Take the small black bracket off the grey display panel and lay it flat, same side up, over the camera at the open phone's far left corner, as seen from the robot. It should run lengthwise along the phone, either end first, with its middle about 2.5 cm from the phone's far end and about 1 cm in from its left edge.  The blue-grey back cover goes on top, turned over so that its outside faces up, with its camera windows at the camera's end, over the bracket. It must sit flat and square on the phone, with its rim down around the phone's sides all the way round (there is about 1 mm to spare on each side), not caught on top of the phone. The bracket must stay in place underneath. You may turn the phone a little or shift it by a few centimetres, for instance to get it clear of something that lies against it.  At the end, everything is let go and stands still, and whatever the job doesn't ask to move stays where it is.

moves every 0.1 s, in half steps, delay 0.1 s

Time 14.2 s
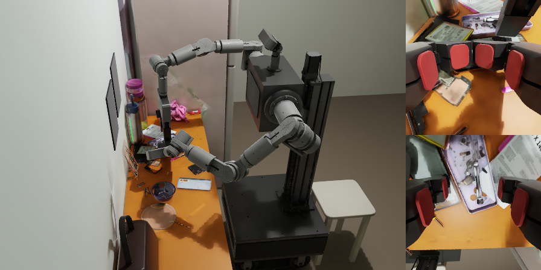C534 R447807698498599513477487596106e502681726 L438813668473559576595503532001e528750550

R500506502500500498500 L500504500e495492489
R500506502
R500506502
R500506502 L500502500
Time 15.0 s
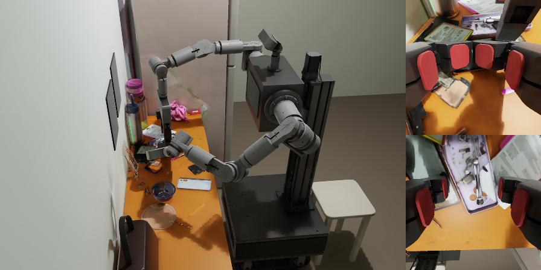C534 R448809699499599513476487596106e502683726 L438813669473559576595503532001e528749550

R500504500e496512498 L500506500
R498504500e498514496 L500506500
R500506500e499514494 L500504500
R500506498e498512496 Le495492491
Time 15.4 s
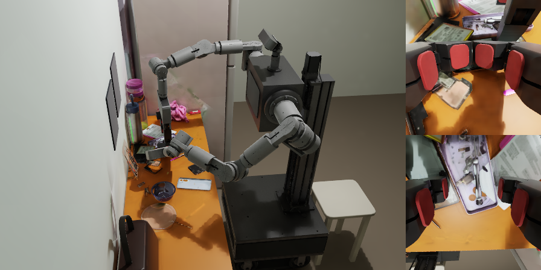C534 R447810700498599513476487596106e501683726 L437813669472558576595503532001e528749550

R498504498e498514496 Le495492491
Re498512496
hold
Re498510496
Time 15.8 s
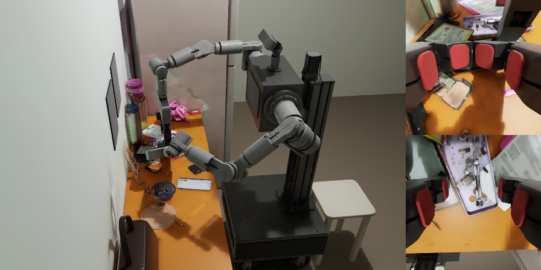C534 R447810699499599513476487596106e501684726 L437813669472558576595503532001e527748549

Re498508496
Re498510496
R498500500e499512494
R496500502e499514494
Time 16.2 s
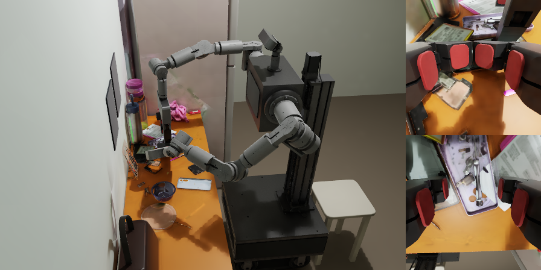C534 R447810699499599513476487596106e501684726 L437813669472558576595504532001e527748549

R496500502e499514494
R496500502e499516492
R496502502e499516492
R496500502e499516494
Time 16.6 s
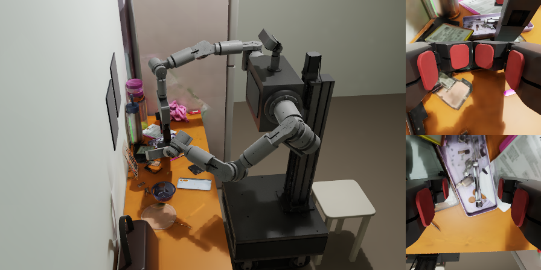C534 R446811699499599513476487596106e501685726 L437813669472558576595504532001e527748549

Re499514494
Re498512496
Re498512496
Re498512496
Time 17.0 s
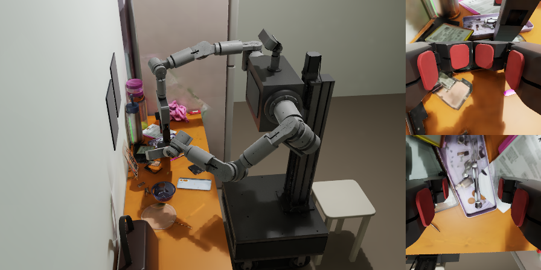C534 R445811700498599513476487596106e501685726 L437813669472558576595504532001e527748549

Re499512494
R512500501e500494504
R522500504e501480512
R523498507e502476514
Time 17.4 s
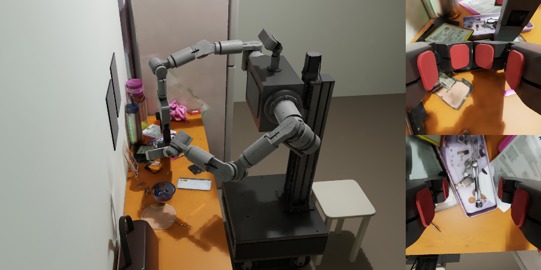C534 R448811700498599512477487596106e501681727 L437813669472558576595503532001e527748549

R523500507e502476514
R525500507
R525498507
R523498507
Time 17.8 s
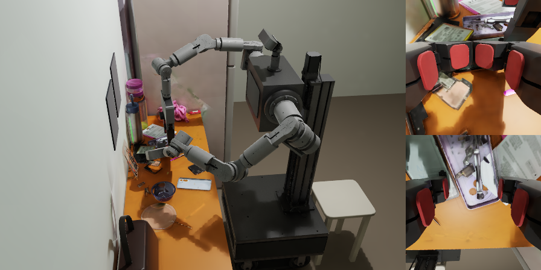C534 R453811701498599512477488596106e502675731 L437813669472558576595503532001e527748549

R523500507
R523500507
R521498508
R521498508
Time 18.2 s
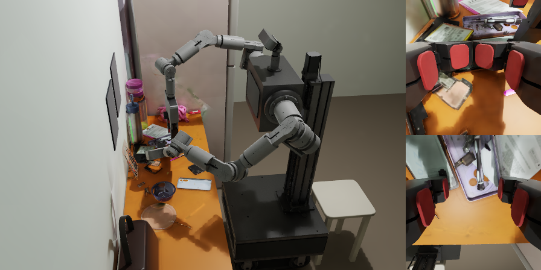C534 R458811702498599512477488596106e503672733 L437813669472558576595503532001e527748549

R521500506
R514500504
R511500505
R513500506
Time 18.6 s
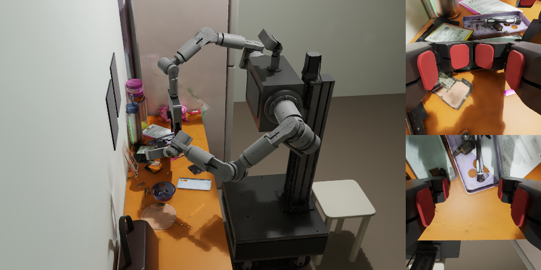C534 R462811703498599512476488596106e505668735 L437813669472558576595503532001e527748549

R513498506
R508500503
R506500503
R510502503
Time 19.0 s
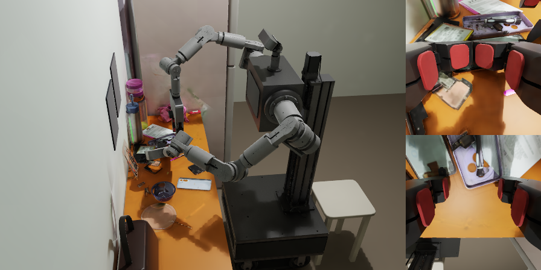C534 R464811704499599513476487596106e505667736 L437813669472558576595503532001e527748549

R506500503
R504500502
R508502503
R508502503
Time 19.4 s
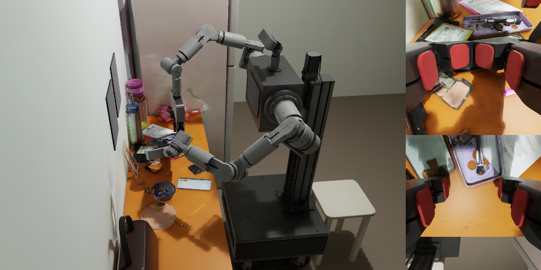C534 R465811704498599513476487596106e506666736 L437813669472558576595503532001e527748549

R506502503
R506502503
R506502503
R504504502
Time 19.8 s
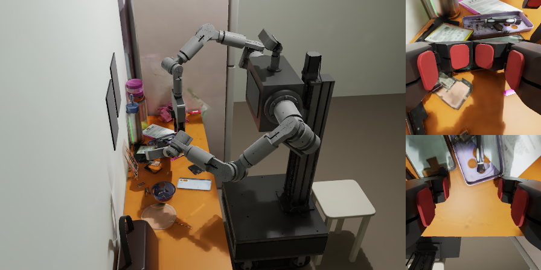C534 R466811704498599512477488597106e506665737 L437813669472558576595503532001e527748549

R504504502
R506502503
R506502503
R506502503
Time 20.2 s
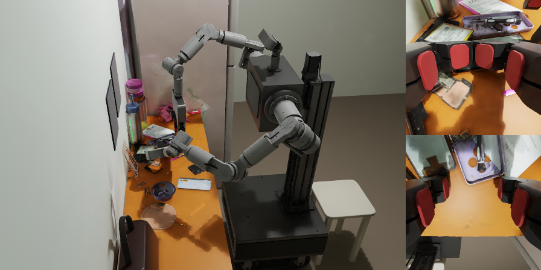C534 R466811704498599512477488597106e506665737 L437813669472558576595503532001e527748549

R506502505
R506502505
R506502505
R506502505
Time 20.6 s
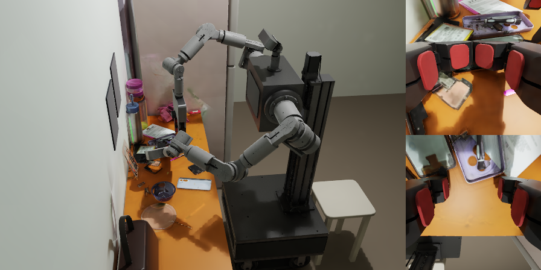C534 R467811704498599512477488597106e506664737 L437813669472558576595503532001e527748549

R506502505
R508502505
R508500505
R506500503
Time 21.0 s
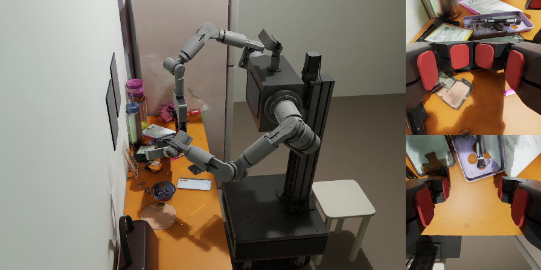C534 R468811705498599512477488597106e506664738 L437813669472558576595503532001e527748549

R504502502
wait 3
R506500505500498496500
R509500505
R513500508502498496500
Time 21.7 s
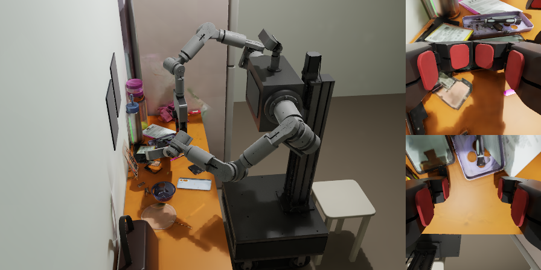C534 R469812705499599512477488597106e506664738 L437813669472558576595503532001e527748549

R511500507
R508500505
R506500503
R508500503500500498500
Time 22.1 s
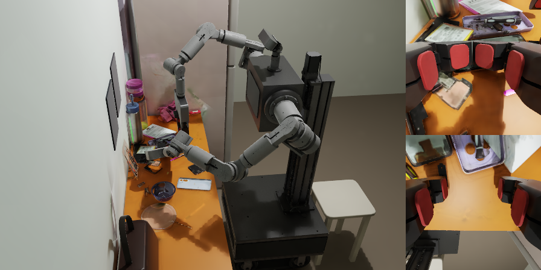C534 R472812707500599513476487596106e506664738 L437813669472558576595503532001e527748549

R508500505
R508502505
R506500503
R506500503
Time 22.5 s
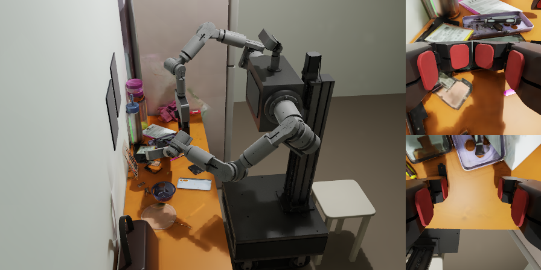C534 R473812707501599513476488596106e507663738 L437813669472558576595503532001e527748549

R506500503
R504500502
R504500502
hold
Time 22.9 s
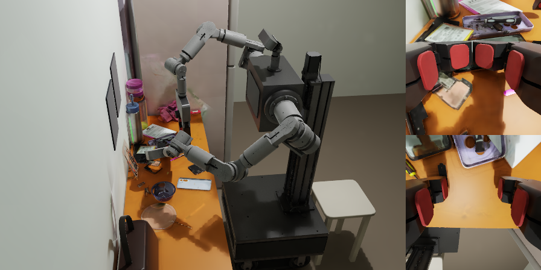C534 R474812707501599513476488596106e507663739 L437813669472558576595503532001e527748549

R504500502
R506500503
R504500502
R504500502
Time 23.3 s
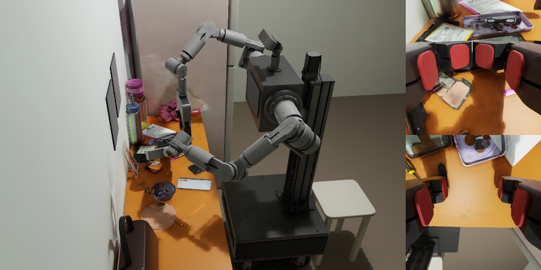C534 R474812708501599513476488596106e507662739 L437813669472558576595503532001e527748549

R504500502
R506500505
R504500504
R504500502
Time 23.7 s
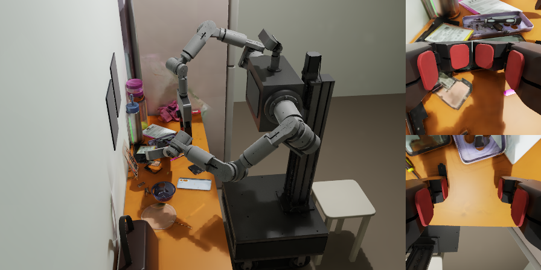C534 R475812708501599513476488596106e507662739 L437813669472558576595503532001e527748549

hold
hold
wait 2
R500496502 L500488500
R498492502 L500476500
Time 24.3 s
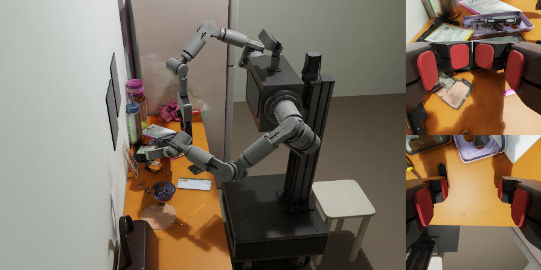C534 R476812709501599513475487596106e507662740 L437813669472559576595503532001e527748548

R498494500 L500480500
R496498500 L502480496502500500514
R492500501 L507476491502500500505
R490500501 L510474487
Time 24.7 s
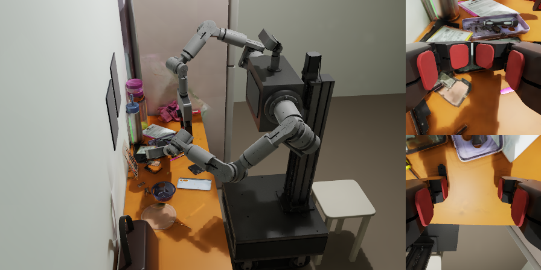C534 R475811709501599514475487596106e507662740 L438808667472558576595503532003e527747546

R492500501500500502500 L510474487
R492500501 L510476487
R490500501500500504500 L509476489498502500500
R490500501 L509476489498502500505
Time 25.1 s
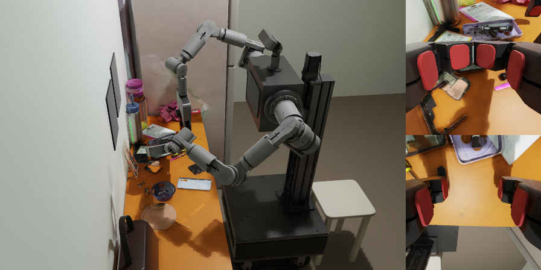C534 R473811709500599513475487596106e507662740 L441805665473559576595503531001e527747542

R494500499 L505482492500500500505
L511488489498500500512
R500502500 L520492486494502497512
L520494482492504497506
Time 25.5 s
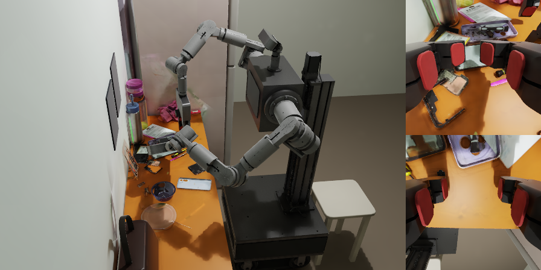C534 R473811709499599513475487596106e507661740 L444802662475562575595503530011e527745539

L520490482494504497507
R498502500 L520490482494504497505
L522492484494504497509
L522490484494504497508
